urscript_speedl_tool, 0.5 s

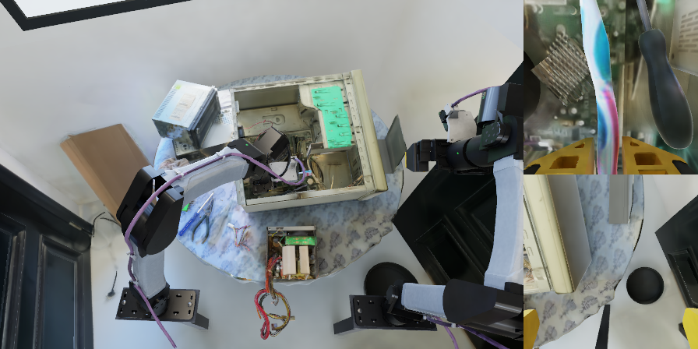R 382 550 367, -1 89 46, 100 2 -2, 93. L 8 764 442, 19 94 30, 13 28 -95, 13. Camera 861, -1 85 52, 100 1 0

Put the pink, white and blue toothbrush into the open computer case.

speedl(in_tool([0.000, 0.000, 0.000, 0.00, 0.00, 0.00]), a=5) # right
rq_move(0) # right
speedl(in_tool([-0.001, -0.001, 0.004, 0.01, -0.01, 0.00]), a=5) # left
rq_move(231) # left
